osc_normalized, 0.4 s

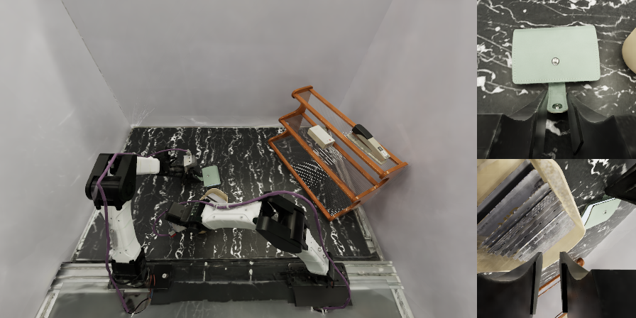R 240 88 63, 59 10 -80, 70 42 57, 21. L 402 151 19, 17 -88 -44, -98 -19 0, 22. Camera -110 -20 812, 62 -2 -79, -1 -100 1

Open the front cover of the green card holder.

[0.000, 0.000, 0.000, 0.000, 0.000, 0.000, 0.53, 0.005, -0.001, 0.000, -0.001, -0.006, -0.003, 0.77]
